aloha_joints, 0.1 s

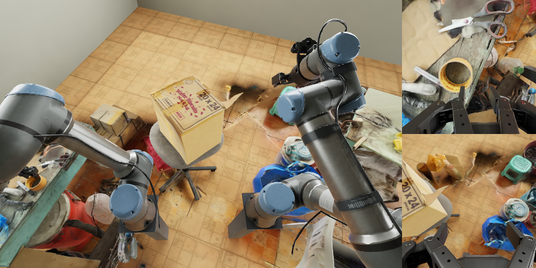R joints -71 -55 -112 -75 82 15, 383 -332 550, 48 1 -88, 2 -100 0, 87. L joints -6 -118 -109 -43 90 84, 189 831 125, 0 0 -100, -1 -100 0, 39. Camera -197 31 1132, 52 -4 -85, -3 -100 3
[-0.100, -2.060, -1.898, -0.756, 1.571, 1.460, 0.45, -1.246, -0.958, -1.957, -1.318, 1.429, 0.255, 1.00]

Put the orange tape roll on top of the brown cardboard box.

[-0.098, -2.105, -1.900, -0.709, 1.571, 1.461, 0.46, -1.246, -0.958, -1.957, -1.318, 1.429, 0.255, 1.00]
